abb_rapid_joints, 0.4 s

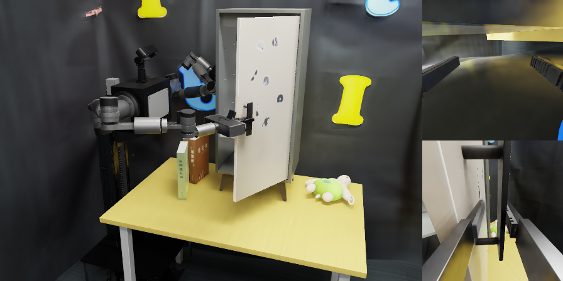R joints 11 45 -12 -72 11 -31 88, 619 -218 521, 53 85 0, 85 -53 -1, 23. L joints -14 108 56 137 91 -142 13, 361 414 492, 78 2 -62, -62 3 -78, 92. Camera 983 -1677 974, -32 88 -34, 94 34 0
T_ROB_R: MoveAbsJ [11.4,45.2,-11.9,-72.4,10.6,-31.3,88.1], vmax, fine, tool0;
T_ROB_R: g_MoveTo 22.9;
T_ROB_L: MoveAbsJ [-14.3,107.8,56.2,137.1,90.9,-142.1,12.6], vmax, fine, tool0;
T_ROB_L: g_MoveTo 92.0;

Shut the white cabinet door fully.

T_ROB_R: MoveAbsJ [12.7,42.8,-12.5,-79.9,12.1,-25.2,86.9], vmax, fine, tool0;
T_ROB_R: g_MoveTo 21.7;
